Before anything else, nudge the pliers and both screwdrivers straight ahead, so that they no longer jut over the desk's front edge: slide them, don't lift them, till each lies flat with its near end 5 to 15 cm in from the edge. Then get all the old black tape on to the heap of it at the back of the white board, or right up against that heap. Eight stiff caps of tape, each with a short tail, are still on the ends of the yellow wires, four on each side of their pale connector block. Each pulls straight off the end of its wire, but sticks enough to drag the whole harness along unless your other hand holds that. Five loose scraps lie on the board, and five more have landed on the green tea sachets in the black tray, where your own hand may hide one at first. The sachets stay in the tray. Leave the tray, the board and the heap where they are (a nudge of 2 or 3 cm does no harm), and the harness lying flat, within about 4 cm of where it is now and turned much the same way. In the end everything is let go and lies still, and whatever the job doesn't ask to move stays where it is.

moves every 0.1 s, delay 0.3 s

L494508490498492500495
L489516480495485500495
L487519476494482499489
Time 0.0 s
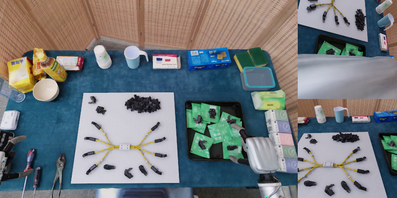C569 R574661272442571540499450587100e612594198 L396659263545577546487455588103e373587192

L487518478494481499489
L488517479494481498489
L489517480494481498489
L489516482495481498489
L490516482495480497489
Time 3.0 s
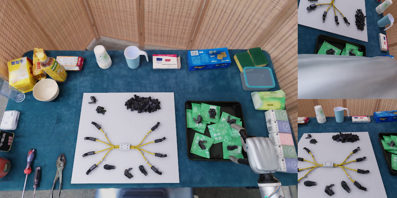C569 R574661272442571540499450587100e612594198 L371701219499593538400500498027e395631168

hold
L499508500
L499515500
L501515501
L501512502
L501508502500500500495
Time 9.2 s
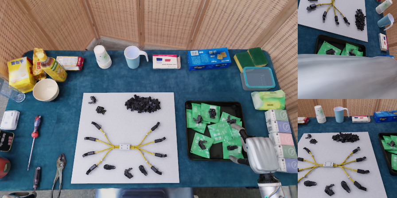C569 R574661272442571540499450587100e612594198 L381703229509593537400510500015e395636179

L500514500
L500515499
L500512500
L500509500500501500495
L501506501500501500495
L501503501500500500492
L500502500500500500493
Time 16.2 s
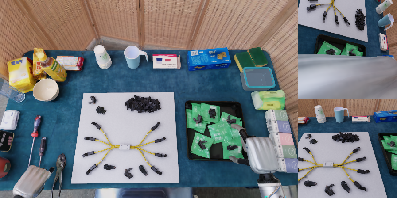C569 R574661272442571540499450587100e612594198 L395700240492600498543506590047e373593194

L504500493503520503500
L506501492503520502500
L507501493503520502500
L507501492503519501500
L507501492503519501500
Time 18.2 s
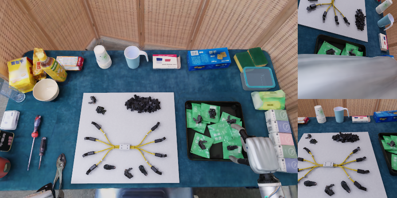C569 R574661272442571540499450587100e612594198 L403702229494597525600503509047e375602208

L499515499
L501515499
L501512500
L500508501500499500495
L500505501501499500495
L500502501501500500489
L500501501500500500495
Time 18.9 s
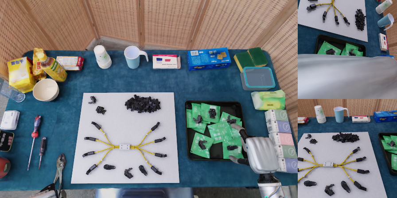C569 R574661272442571540499450587100e612594198 L403708229494597525600504508047e376608207

L500500501500500500489
L500500501500500500495
L500498502496500500489
L500495503493500500495
L499497513496500500489
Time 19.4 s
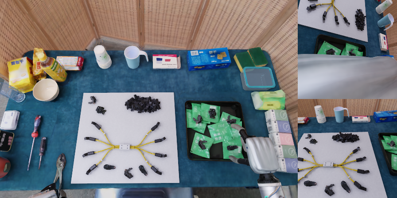C569 R574661272442571540499450587100e612594198 L403708229494597525600504508036e377610207

L499500521499500500495
L500500528500500500495
L500499530500500500495
L500499532501500500505
L501499532
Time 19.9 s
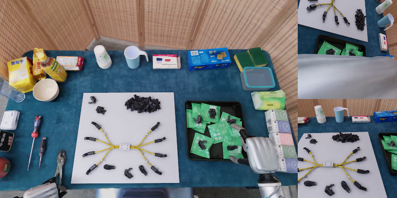C569 R574661272442571540499450587100e612594198 L403708234495598518600504508036e377608212

L502499532
L501499532
L501499532
L502498531
L502498526
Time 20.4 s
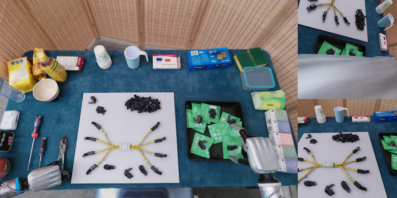C569 R574661272442571540499450587100e612594198 L403708250494598518600504508036e380610219

L502498521
L502500512501500500516
L502501505501500500516
L501500501500500500507
L501497500
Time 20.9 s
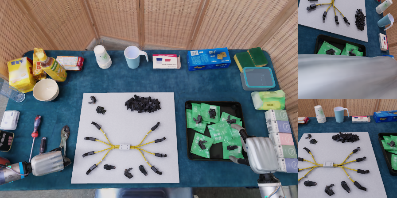C569 R574661272442571540499450587100e612594198 L403708262494598518600505508036e384614224

L501492500
L499488501
L499484501
L499481500
L499488501
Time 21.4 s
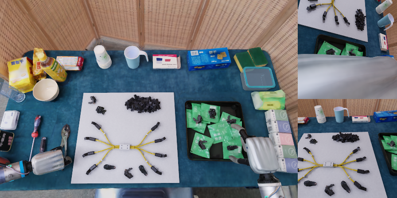C569 R574661272442571540499450587100e612594198 L404706262494598519600504508041e383611225

L499496501
hold
hold
hold
hold
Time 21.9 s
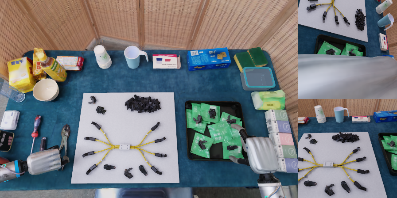C569 R574661272442571540499450587100e612594198 L404700263494598519600504508041e382604227

R507513500495501495495 L513497499499501499508
R514526500491502490495 L526495497498502499508
R515531500489501487489 L533494497497503499511
R514530500488500487489 L532495497496503499509
R514529500488500486489 L533495497496504499510
R513528499489500486489 L533496496496504500508
R511527499489499487489 L534497497496504500511
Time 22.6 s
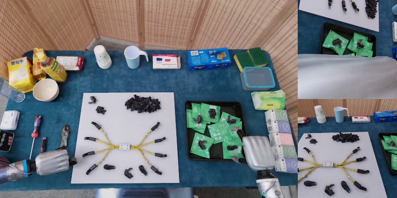C569 R579671272454583532494462592089e611593201 L414698261497599516600503505049e383598230

R511527499489499486489 L534498497496504499509
R511528500490498485489 L534498497496504499507
R510529500490497486489 L534499497495504500505
R511529500491497487489 L532500498496503500500
R510525500493498489489 L526501498497503499500
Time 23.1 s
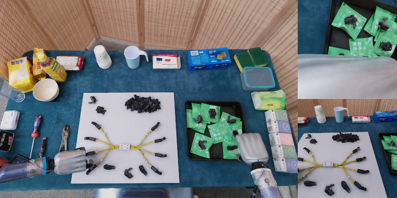C569 R587685272480597514485483597065e610593208 L432697259499600508600501497060e388592238

R508521499495498492489 L521501497498502499500
R504513499497499496491 L513500499
R502505499 L511500499499501500500
L511501499
L513501499498501499500
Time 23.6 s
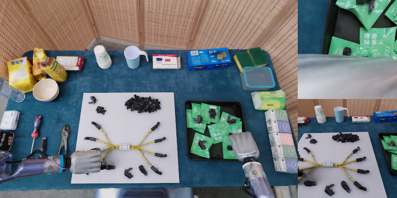C569 R592697272499600501479499598042e608598215 L445696258500600503600500492061e394591243

L510501499
L508501500
L507501499500501500500
L508501499
L508500499499501500500
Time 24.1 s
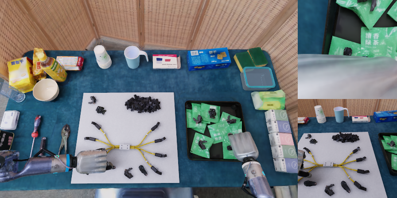C569 R592697272499600500479500598039e608598215 L450697257500600501600500491062e396591245

L506500499
L503500500
hold
hold
hold
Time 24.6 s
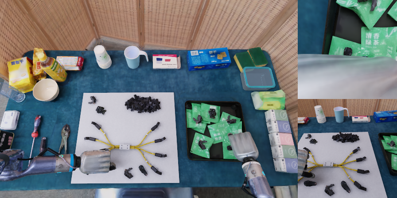C569 R592697272499600500479500598039e608599215 L453697257500600500599500489062e397591246

R500508500 L507504494
R500516500 L513508489
R498517499 L512515489
R499514499 L507520493
R499510500500500500495 L502518497
R498508499500500500495 L501513499
R498504499500500500489 L500508501500499500495
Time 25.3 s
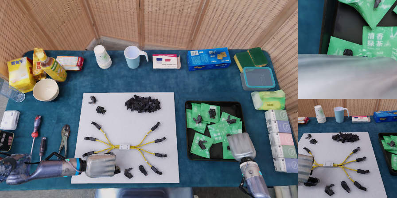C569 R593702272500600500479500598039e607603215 L458701253500600500599500489062e397595246

R499502499500500500489 L499504500500500500495
R500501500500500500489 L499502500500500500489
R499501500500500500489 L499501500500500500495
R499492500500500501492 L499501500500500500489
R499484500500500501494 L499501500500500500495
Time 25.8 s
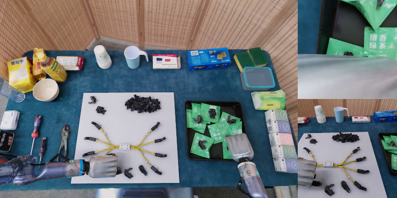C569 R592705272500600500479500598021e606605215 L458706253500600500599500490060e398600246

R495474504501500500495 L500492500500500500489
R488470507501500500495 L499484500500500500495
R490480506501500501505 L500483503501500500489
R496492503 L501488505501500500495
L502491505500500500495
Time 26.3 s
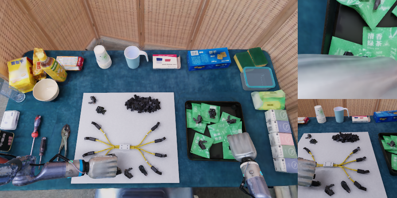C569 R591698272501600499479501598015e607600216 L458704253500600499599500490047e398599246

L502492505500500500495
L501493504500500500505
L501493504
L502493504
L502493503
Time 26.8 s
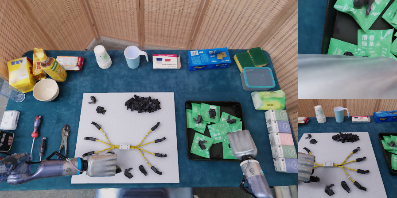C569 R590695273501600500479500598015e607597217 L459699254500600500599500490047e398593247

L501495502
L500498502
hold
hold
hold
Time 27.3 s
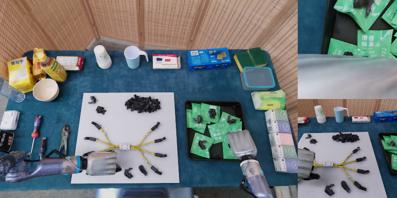C569 R590695273500600500479500598015e607597217 L459696255500600499599499490047e399590247

L509498513502498500500
L518496524503496500500
L515497517502497500500
L514498516502497500500
L518499523503496500500
L516497519502497499500
L514499518502497500500
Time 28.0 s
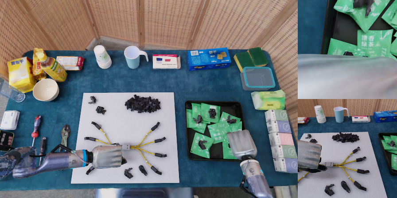C569 R590695273500600500479500598015e607597217 L464695262501600502600500493047e400590249

L518501524504495501500
L516499519503496500500
L515501517502496500500
L518502524503495500500
L515500519502496500500
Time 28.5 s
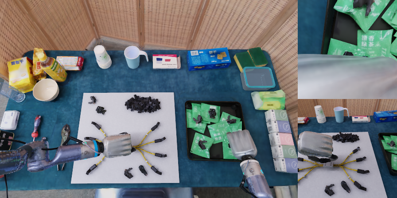C569 R590695273500600500479500598015e607597217 L473694274500600508600500501047e404592251

L514501519503496500500
L519503524504495501500
L516501517502496500500
L515501517502496500500
L518503524503495501500
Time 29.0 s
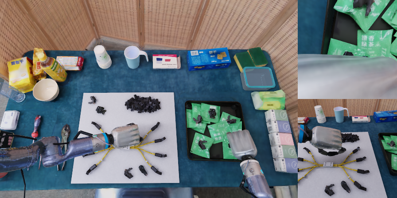C569 R590695273500600500479500598015e607597217 L481695284499599514600500508047e407595253

L516501518502496500500
L515502517502496500500e508513501
L518505524503495501500
L514503517502496500500
L515504516501496500500
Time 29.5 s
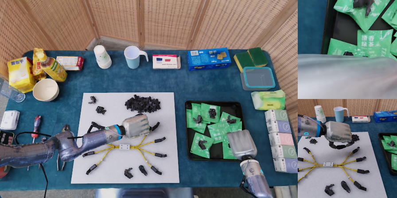C569 R590695273500600500479500598015e607597217 L489695293498598518599500515047e412599254

L518507524502495501500
L516504518502497500500
L514509514502498500500
L516515519502497501500
L513516513
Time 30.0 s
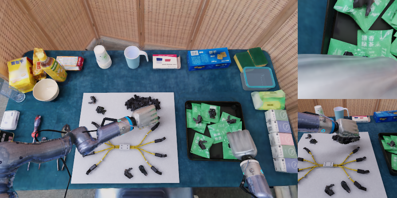C569 R590695273500600500479500598015e607597217 L498697305495597523597500523047e421607256

L507516504
L501511501501500501518
L501503500501501500518
L500499500500500499508
L499498501
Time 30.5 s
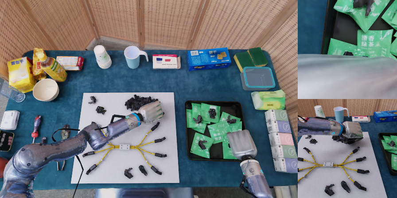C569 R590695273500600500479500598015e607597217 L502704311493597525596500526047e429613255

L500491500500500500520
L499483500500500500520
L493477499500499500511
L487476497
L490486498
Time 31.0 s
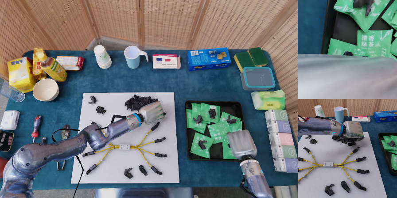C569 R590695273500600500479500598015e607597217 L503703311493597525597500525061e429613255

L496496500
hold
hold
hold
R486499505500499500500 L486500502498496500500
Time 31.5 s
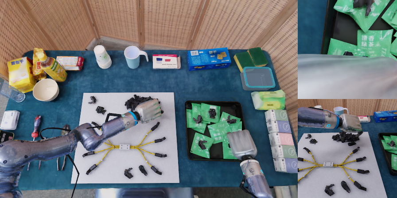C569 R590695273500600500479500598015e607597217 L500694311493596525597500526069e422606256

R472497510500498500500 L473499504497492499500
R474497508 L478499504498493499500
R476497508500498501500 L479499503498492499495
R472497510 L474499503497490498495
R473496510501498501500 L476500505497491499500
R474497509500498501500 L477500504497491499495
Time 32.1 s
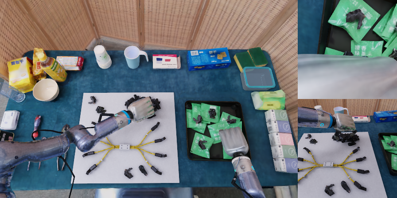C569 R582694276500600500477500597015e606599220 L493694312492597522594500533069e418605256

R472497510500497500500 L473500504497489498495
R473497509501497501500 L476501505498490498500
R475499508500498500500 L476501504497490498495
R471500510500498500500 L472502504496488498495
R473499509500497501505 L476501505498490499500
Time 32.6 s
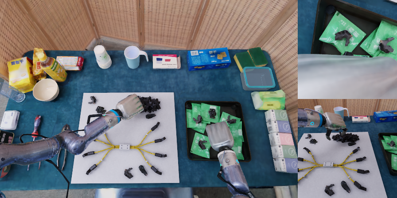C569 R568692281500600500473500596015e600603228 L479694313491598515587500550065e413602254

R476500509500498500505 L478502503498491498500
R471501511500497500500 L473503503497488497500
R474501509 L475502505498490498500
R477501509501498500500 L477502504498491498500
R472502511500498499500 L472503504498489497500
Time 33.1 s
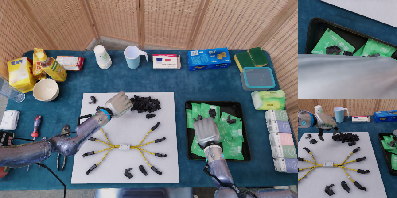C569 R555692286500600499469501595009e594607235 L468695315493599508576500565060e409601253

R475500509 L477502505499491498500
R476500510501498500500 L477503504498491498500
R473502512501497500500 L472505505498489497500
R475501509500497500500 L475504505499491498500
R477501509500498500500 L477504504499492498500
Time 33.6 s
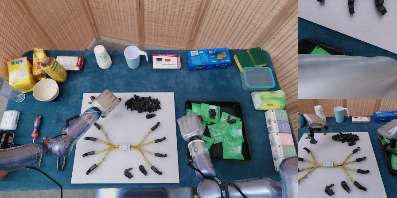C569 R542692290500600500465500594009e585610242 L455697316496600503564500577060e404601250

R471502511500497500500 L473505505499491498500
R476501509 L476505505499493499500
R476501509500498500500 L491502502
R472502511500497499500
R475501508
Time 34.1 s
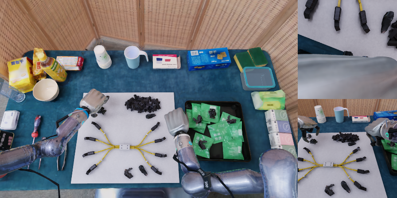C569 R529693295500600500460500592009e576613247 L442700318500600500551500586060e401602247

R476503508500498500500
R472504511500498500500
R475503508
R477504509500498500500
R472506511500497499500
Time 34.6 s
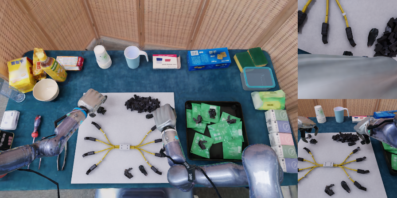C569 R518694300501600500457500590009e568614250 L441700318500600500550500587060e400603247

R475504508
R477506508500498500500
R472507511
R476505508500498500500
R478509508
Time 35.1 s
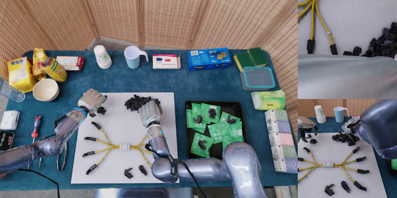C569 R503696305500600500453500588008e556616252 L441700319500600500550500587060e400603247

R476514511500499499500
R480511505
R492512502
R498515503
R497510500501499500524
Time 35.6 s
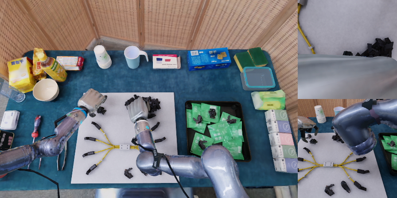C569 R491700309500600500450500587008e545619251 L441700319500600500550500587060e400603247

R500503499501499500524
R502500500500500499513e496493503
R501499501500500499505e495491504
R501490502501499499520
R502485501500500500520
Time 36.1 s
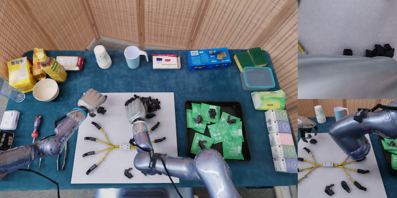C569 R489704310499600500450500587021e542621249 L441700319500600500550500587060e400603247

R501488501500500500511
R501490498
R503491496
R503491497
R503494497e499492503
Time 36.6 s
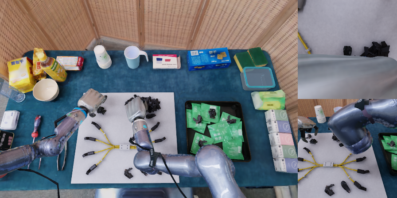C569 R489700310500600500450500586038e542617252 L441700319500600500550500587060e400603247

R503495497e499492503
R503494498
R503494498
R502495498
R502497499
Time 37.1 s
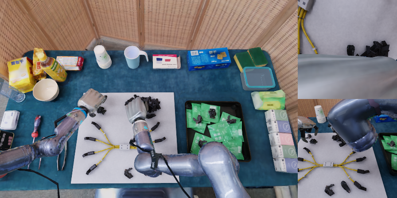C569 R490696308499600499450500586038e543613253 L441700319500600500550500587060e400603247

hold
hold
hold
R515498494501502499506 L500507500
R528496488501503499506 L499514500
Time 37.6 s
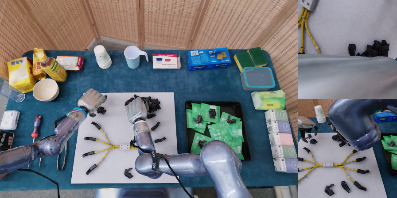C569 R491695307500600500450500586038e544612254 L441700319500600500550500587060e400603247

R523498491500502500505 L501513498
R522498491500503500506 L502509498
R528497487500503500506 L501509500
R525499489500503499505 L501508499
R525499490500503499506 L501505499500500500495
R528499486500503500506 L501503499500500500495
